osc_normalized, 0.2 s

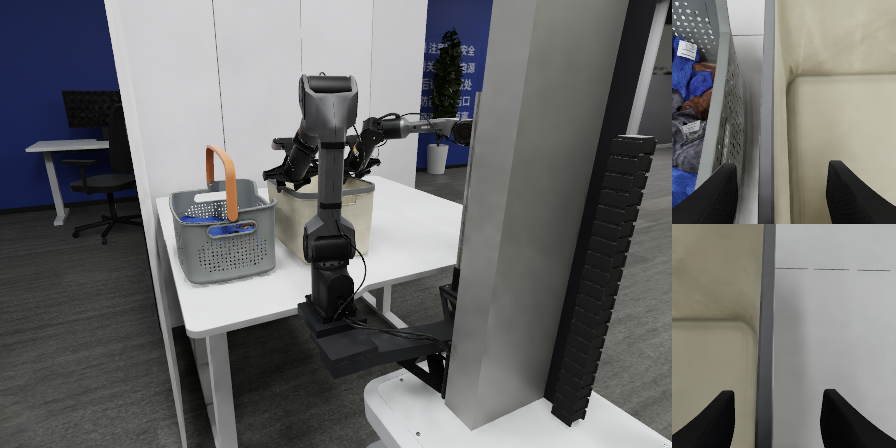R 467 12 200, 65 -5 -75, -3 -100 4, 44. L 398 251 213, 73 0 -68, 0 -100 -1, 44. Camera -649 612 474, 85 -42 -32, -44 -90 0

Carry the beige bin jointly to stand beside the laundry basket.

[-0.104, 0.001, 0.182, -0.003, -0.134, -0.001, 0.11, -0.101, 0.004, 0.187, 0.005, -0.120, 0.000, 0.09]
